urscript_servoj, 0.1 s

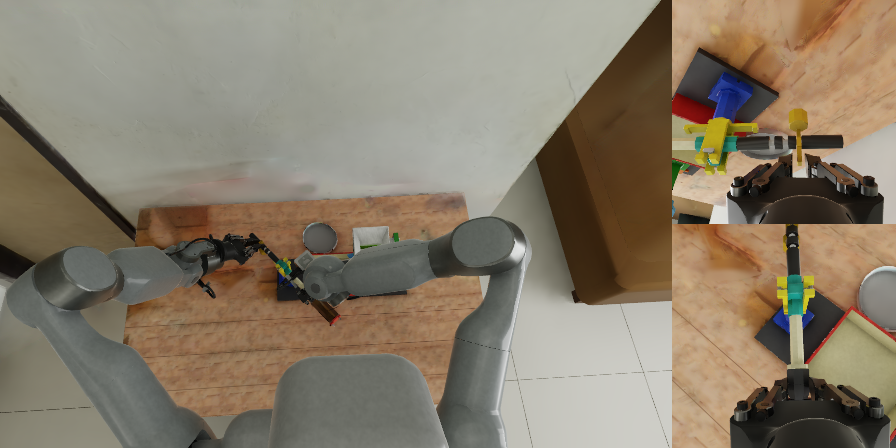R joints 48 73 -98 108 145 -25 37, 411 42 112, 20 19 -96, 67 -74 -1, 25. L joints 121 59 -37 -98 72 19 -12, 556 181 131, 47 -52 -72, 74 67 0, 16. Camera 48 -18 1272, 44 -2 -90, -4 -100 0
servoj([0.8308, 1.2720, -1.7166, 1.8914, 2.5362, -0.4287, 0.6372]) # right
rq_move(184) # right
servoj([2.1038, 1.0303, -0.6394, -1.7043, 1.2486, 0.3393, -0.2098]) # left
rq_move(210) # left

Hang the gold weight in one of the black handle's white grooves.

rq_move(255) # right
servoj([2.0807, 1.0262, -0.6333, -1.7158, 1.2479, 0.3309, -0.2156]) # left
